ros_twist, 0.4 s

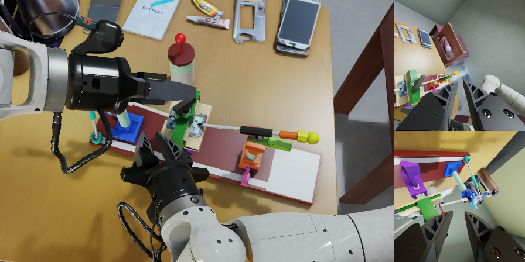R 364 147 179, 83 46 -32, -26 82 51, 25. L 373 87 324, 25 -87 -43, -42 -50 76, 21. Camera 92 42 834, 40 4 -91, 11 -99 0

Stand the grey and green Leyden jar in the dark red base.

right_twist: {linear: {x: 0.003, y: -0.138, z: 0.079}, angular: {x: 0.50, y: 0.48, z: -0.08}}
right_gripper: {position: 0.062}
left_twist: {linear: {x: 0.000, y: 0.000, z: 0.000}, angular: {x: 0.00, y: 0.00, z: 0.00}}
left_gripper: {position: 0.021}
